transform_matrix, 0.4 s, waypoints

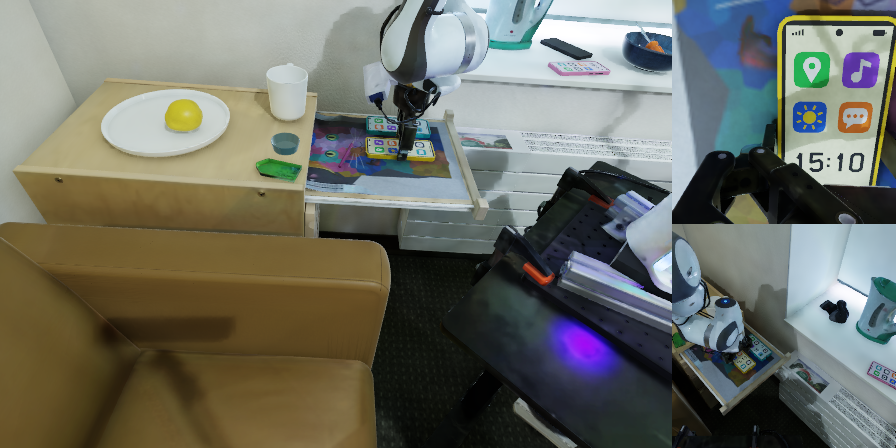R 517 -21 -28, -1 1 -100, 67 -74 -1, 79. Camera 99 624 490, 47 -51 -72, -69 -72 6
matrix: 0.740 0.673 -0.007 0.517 0.673 -0.740 0.013 -0.021 0.003 -0.014 -1.000 -0.028; gripper: 0.079

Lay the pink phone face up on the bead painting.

matrix: 0.741 0.672 -0.009 0.515 0.672 -0.741 0.012 -0.025 0.001 -0.014 -1.000 -0.001; gripper: 0.088
